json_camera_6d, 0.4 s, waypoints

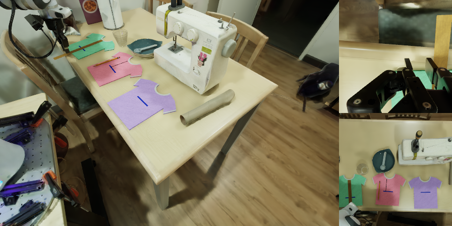R -572 -349 904, -6 66 74, -69 -57 45, 26. Camera 552, 1 -62 -78
{"arm": {"position": [-0.572, -0.349, 0.904], "rotation": [-0.726, 0.482, -0.491, -0.685, -0.571, 0.452], "gripper": 0.026}}

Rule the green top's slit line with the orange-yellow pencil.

{"arm": {"position": [-0.409, -0.314, 0.886], "rotation": [-0.738, 0.208, -0.642, -0.605, -0.626, 0.492], "gripper": 0.026}}
